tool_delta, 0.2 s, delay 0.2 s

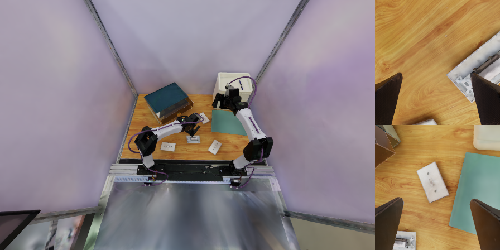R 230 702 585, -27 60 76, 95 28 12, 85. L 3 860 461, 18 85 49, 77 20 -61, 85. Camera 954, 0 86 50, 100 0 0

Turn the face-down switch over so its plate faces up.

R500500500 L508542492471497539501
